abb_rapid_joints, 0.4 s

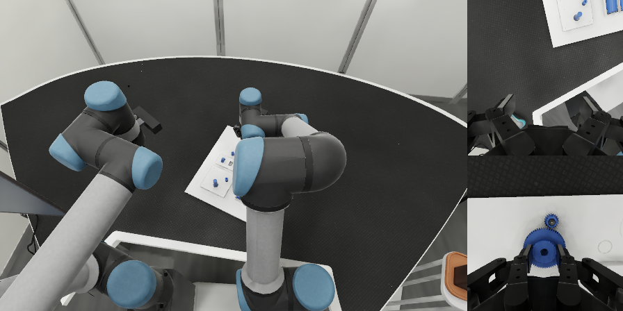R joints -176 -63 104 -131 -90 31, 583 -82 54, 0 0 -100, -46 -89 0, 31. L joints -204 -117 115 -88 -90 18, 328 246 327, 0 0 -100, -67 -75 0, 85. Camera -84 -46 1051, 52 2 -86, 2 -100 -2
T_ROB_R: MoveAbsJ [-176.5,-62.5,103.7,-131.3,-90.1,30.6], vmax, fine, tool0;
T_ROB_R: g_MoveTo 30.6;
T_ROB_L: MoveAbsJ [-204.1,-116.6,115.0,-88.4,-90.4,17.6], vmax, fine, tool0;
T_ROB_L: g_MoveTo 84.9;

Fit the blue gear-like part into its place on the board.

T_ROB_R: MoveAbsJ [-176.5,-62.2,104.1,-131.9,-90.0,30.6], vmax, fine, tool0;
T_ROB_R: g_MoveTo 0.0;
